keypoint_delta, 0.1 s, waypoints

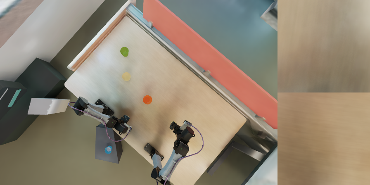R 319 1069 -210, 23 90 36, 85 -1 -53, 92. L -117 1213 -218, 34 92 -22, -52 -1 -85, 92. Camera 1300, 0 100 5, 100 0 0

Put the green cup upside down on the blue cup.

R498499490494502501502502496 L517483534530499503498497529
